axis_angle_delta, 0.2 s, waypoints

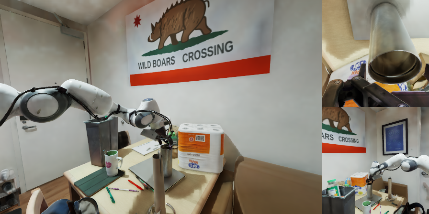R 855 -111 211, 39 -4 -92, 12 99 1, 88. Camera 230 -627 566, 74 66 -11, 66 -75 -2

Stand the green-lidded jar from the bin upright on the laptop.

position: -2.9 4.0 6.0; rotation: 0.19 0.13 0.97 2.6
